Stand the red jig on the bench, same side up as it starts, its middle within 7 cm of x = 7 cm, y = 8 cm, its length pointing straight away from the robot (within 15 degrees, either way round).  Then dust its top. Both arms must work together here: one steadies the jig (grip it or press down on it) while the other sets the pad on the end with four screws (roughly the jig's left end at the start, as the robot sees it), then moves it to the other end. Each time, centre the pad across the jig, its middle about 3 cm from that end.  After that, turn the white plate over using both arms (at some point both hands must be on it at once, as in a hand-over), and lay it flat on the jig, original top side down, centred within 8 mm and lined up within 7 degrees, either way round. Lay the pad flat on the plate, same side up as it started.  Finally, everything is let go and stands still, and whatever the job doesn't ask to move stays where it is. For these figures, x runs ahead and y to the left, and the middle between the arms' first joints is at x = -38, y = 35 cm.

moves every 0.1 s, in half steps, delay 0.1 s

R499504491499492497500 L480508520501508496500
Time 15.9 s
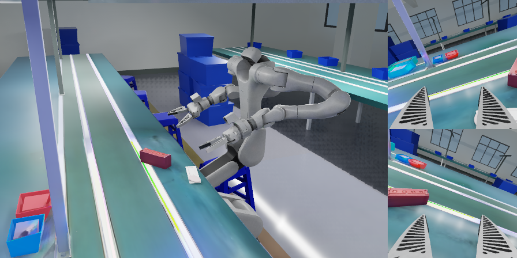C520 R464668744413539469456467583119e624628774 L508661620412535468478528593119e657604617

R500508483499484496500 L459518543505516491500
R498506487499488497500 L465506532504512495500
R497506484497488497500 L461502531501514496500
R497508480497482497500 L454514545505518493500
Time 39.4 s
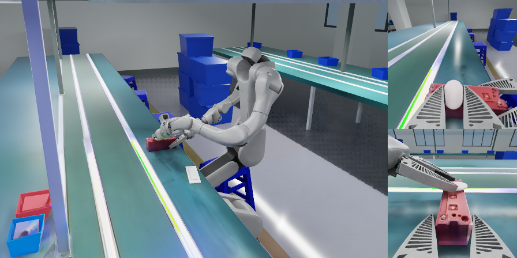C520 R457705738416545468465500594084e592638814 L446688732462547580590501543042e550644621

L559498524
L552498521
L543496518
L526496510
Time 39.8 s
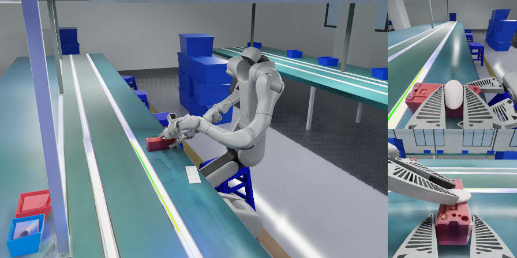C520 R457705738416545468465500594084e592638814 L455688736462547580590500543042e556648620

L521496508
L523496508
L522496510
L518496509
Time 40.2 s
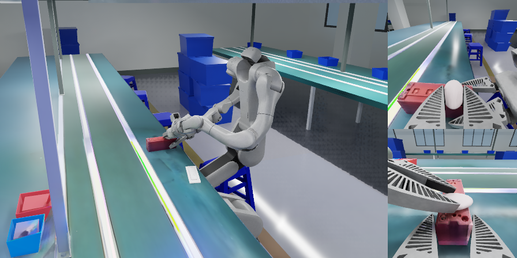C520 R457705738416545468465500594084e592638814 L458688737463547580591500543042e558649619

L514496507
L512496507
L515496505
L514496507
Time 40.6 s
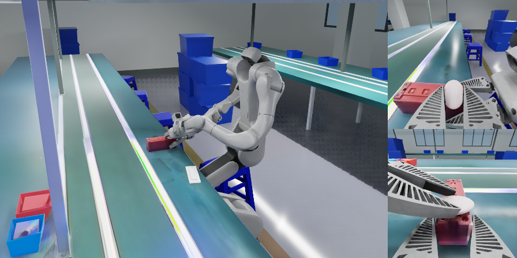C520 R457705738416545468465500594084e592638814 L461688738463547580590500543042e560650619

L512496507
L509496505
L507496505
L505496504
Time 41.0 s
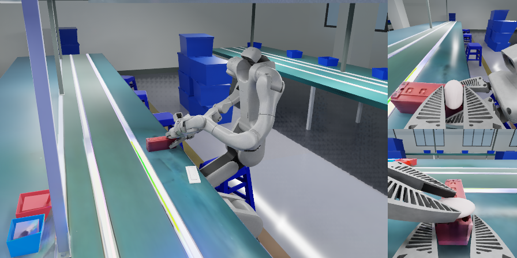C520 R457705738416545468465500594084e592638814 L462688738463547580590500543042e560650619

L505496504
L503496503
L503496503
L503496503
L503496503
L503496503
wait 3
L499474485
L499450468500498500500
L492466442497494501500
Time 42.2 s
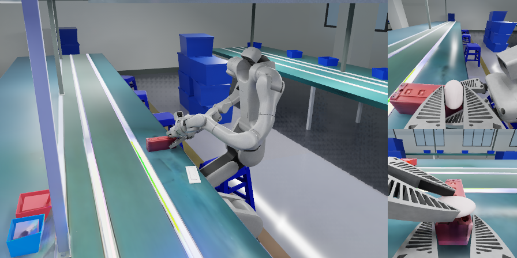C520 R457705738416545468465500594084e592638814 L463683736463547580590499543042e561649617

L494494430496496499500
L494508423494494498500
L494504451
L499512455498496499500
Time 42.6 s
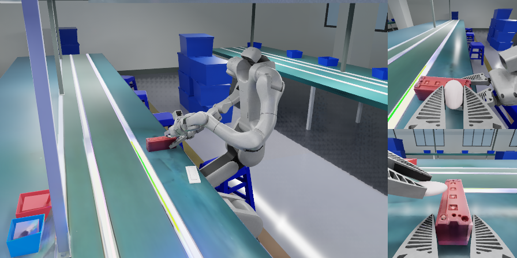C520 R457705738416545468465500594084e592638814 L462682724460549578589500545042e565646611

L497520439499496497500
L494526430497496497500
L495540438496496499500
L494552447
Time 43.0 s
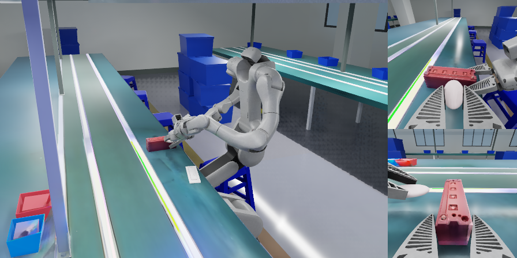C520 R457705738416545468465500594084e592638814 L461687713460551576588499547042e569645607

L494552457498496499500
L492546463
L494540470
L495536473497496501500
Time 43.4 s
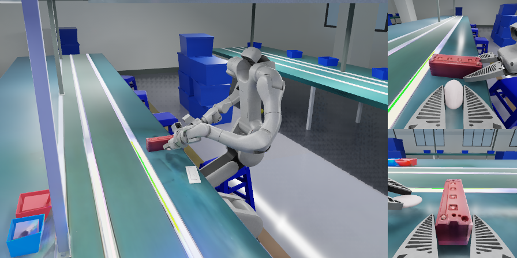C520 R457705738416545468465500594084e592638814 L461696706459551575587499549042e572645606

L497530478
L496524482
L495520483
L496518488
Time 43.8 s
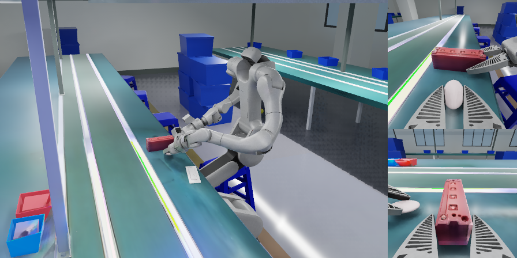C520 R457705738416545468465500594084e592638814 L461701703458552575587499550042e573645606

L498516493
L499516496
L499514497
L499512497
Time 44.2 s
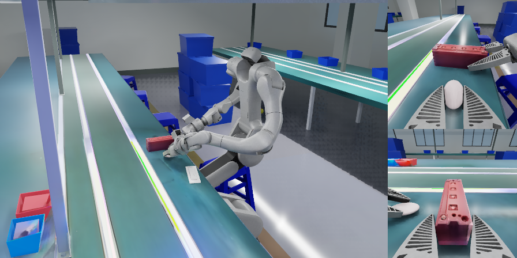C520 R457705738416545468465500594084e592638814 L461704702458552574587499550042e574645606

L499512497
R500500500500500500531 L499510497498500499528
R500500500500500500531 L499504497498500499528
R500500500500500500517 L497502497497500501516
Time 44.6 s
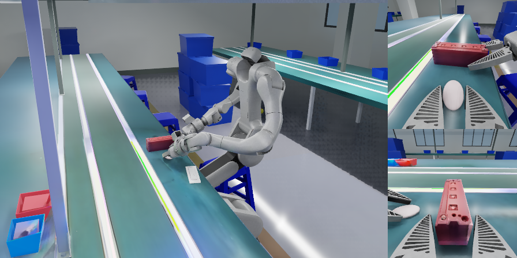C520 R457705738416545468465500594111e592638814 L461705702458552574587499550066e574645607

L497502497
L497500497
L497500497
hold
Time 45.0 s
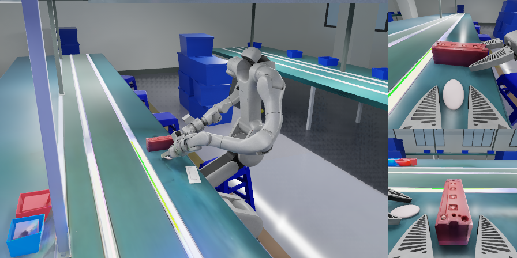C520 R457705738416545468465500594112e592637814 L461705702458552574587499550068e574645606

R508486503 L505472487
R513470505 L511446476
R512482507 L511462483
R516486508 L522488470499506497500
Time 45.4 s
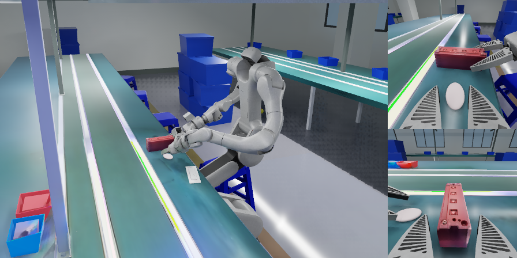C520 R458701738416544468464500593112e594635816 L461698699457553574587501550068e576642603

R517476511 L534494448497510497500
R523470508 L532490431496510499500
R517482506 L523494453498506499500
R515482505 L523498453496506499505
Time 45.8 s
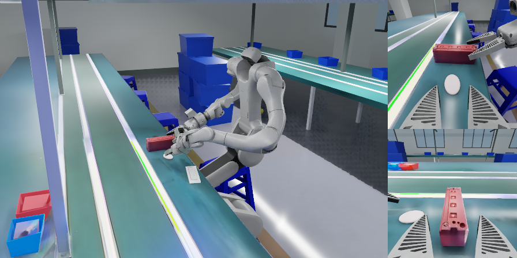C520 R461695739416544468464500593112e596631817 L467697690463555575590500544068e578638599

R514472507496502499500 L534498447497508497505
R517468506494502498500 L533496433496510499500
R513480505 L523500453496506499500
R508482503492500497500 L523498453496506499500
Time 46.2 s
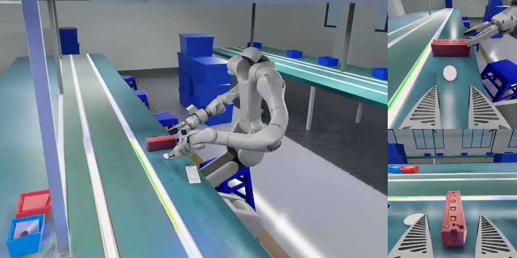C520 R464690740416544468465502594112e599627818 L474697679468558575592501538072e582632594

R502478501488500498500 L533494444499510497500
R503476499488500498500e523490489 L533496433496510499500
R502484501492502497500e520496486 L522496453496506499500
R501488503491502497496 L521494454498506499506e503458480
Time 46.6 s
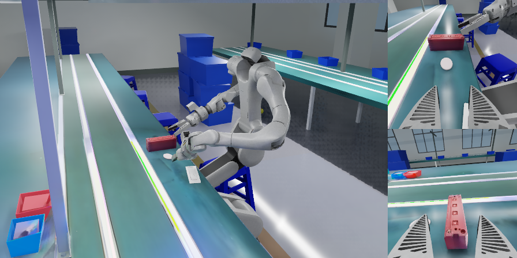C520 R463685739417542464465510593112e601625818 L480697669475560576595500532072e584626591

R499486502488502498500 L529494443498508499506e504450478
R499482502488502498500 L529494426494508500500
R499488502492500499500 L522496451496506499500
R500488500490500498500 L521496454498506499500
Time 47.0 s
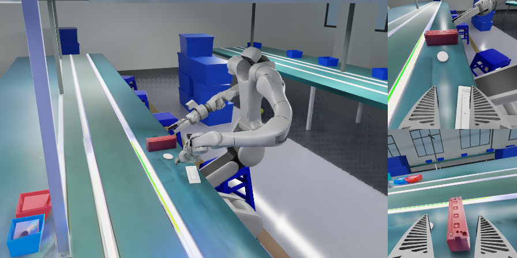C520 R463682739417540461465517592109e603624816 L486697658480562575597500526077e585619588

R497486501488502498500e516500487 L529492444496510499500e498462487
R497484501488502498500e517502483 L530492436496510499500e497456486
R497488501492502499500 L515490446496506501500
R499490502494502498495 L513490458497504501506
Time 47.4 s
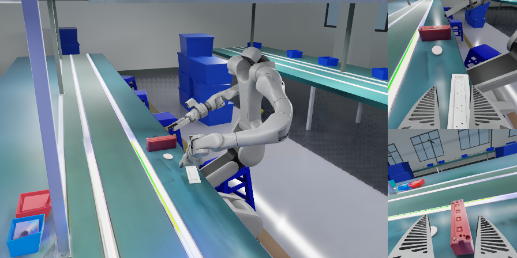C520 R463679739417539459466525591109e605624815 L492696647485565575598500520077e585614586

R497488501492500497495 L519494466498506499506
R500492500494500500494 L516496468
R502498501496500499500e511502487 L510496472499504502500e494474494
R501496503496500499500 L510496478e492472493
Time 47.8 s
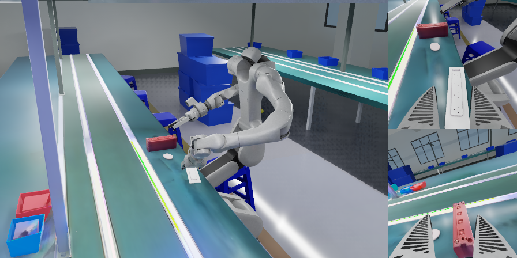C520 R463678738418537457466529590100e606624814 L497697642490565575599498515081e585611585

R499494502 L496486475497500503500
R497496501496502499500 L498492482
R499498502 L504498489500502500500
R497496501 L506498489
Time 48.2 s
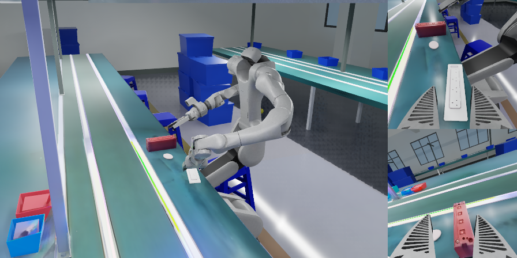C520 R463677738418537457467531589100e607624812 L497695638489566574599500515081e584608585

R497496501 L505498493
R499496502497500501500e510506484 L505498493e491482497
Re511508483 L505498491500502500500e489480496
R496500505 L488486485
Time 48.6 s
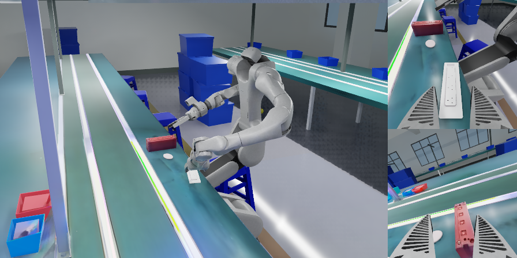C520 R463676738418536456467533588100e608625811 L499696637491567574599499513081e584607584

L491490495
hold
hold
hold
hold
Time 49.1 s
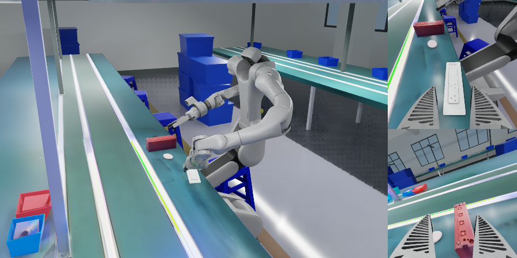C520 R462676738418536456467532589100e609625811 L498695636490567574599500513081e583606584

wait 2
L498518516
L497536531
L498542535
L498540533
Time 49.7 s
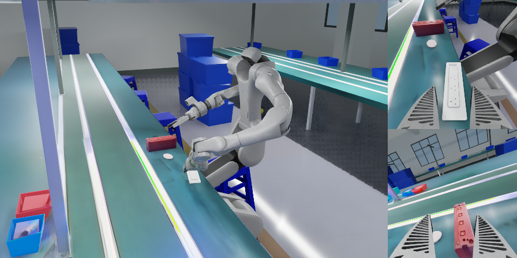C520 R462676738418536456467532589100e609625811 L497699640490566574599500513081e582607585

L498532523501500498493
L500524517501500498493
Re507506488 L499518508498500499495e490494498
Re507506486 L500514506e490490498
